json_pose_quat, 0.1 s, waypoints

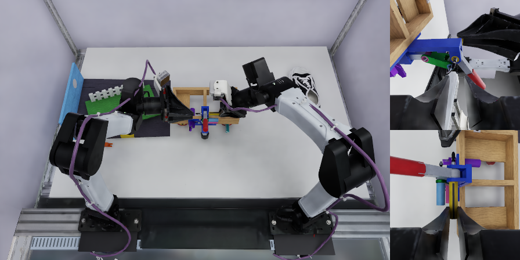R 313 -54 176, 11 77 -63, 99 -1 16, 11. L 312 53 172, 16 -98 -12, -11 -14 98, 23. Camera -181 12 955, 48 2 -88, 1 -100 -2
{"right": {"position": [0.313, -0.054, 0.176], "rotation": [0.246, -0.617, -0.660, -0.352], "gripper": 0.011}, "left": {"position": [0.312, 0.053, 0.172], "rotation": [0.655, 0.750, 0.012, 0.095], "gripper": 0.023}}

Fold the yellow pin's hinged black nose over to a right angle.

{"right": {"position": [0.313, -0.053, 0.176], "rotation": [0.239, -0.622, -0.658, -0.351], "gripper": 0.000}, "left": {"position": [0.323, 0.054, 0.159], "rotation": [0.645, 0.755, -0.010, 0.116], "gripper": 0.000}}
